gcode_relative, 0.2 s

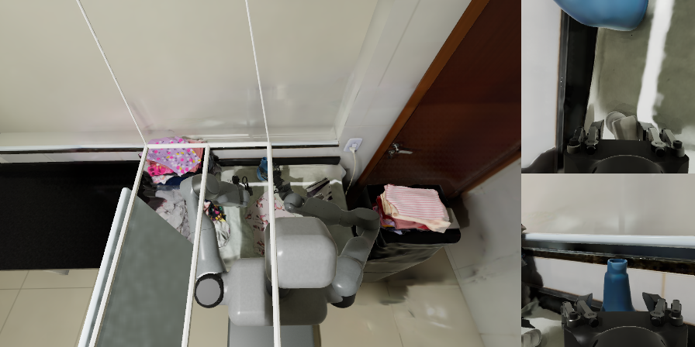R 686 20 144, 87 47 -14, 47 -88 1, 76. L 647 196 31, 75 14 -65, -64 -11 -76, 48. Camera -105 43 1351, 52 0 -86, -2 -100 -1

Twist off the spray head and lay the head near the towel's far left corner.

T1 G91 G1 X-18.4 Y-10.1 Z5.6 A0.0 B0.0 C0.0 S75.6
T2 G91 G1 X-15.6 Y-2.9 Z13.4 A0.0 B0.0 C0.0 S49.6
